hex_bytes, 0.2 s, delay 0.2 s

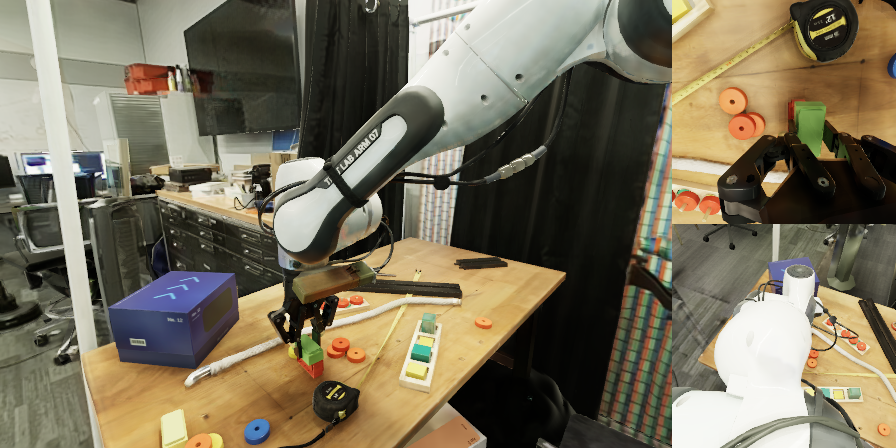R -63 372 541, 1 100 0, -82 0 -58, 32. Camera 426, -1 24 97, 100 3 0

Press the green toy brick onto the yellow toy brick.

829AA87C17F9804833FFE
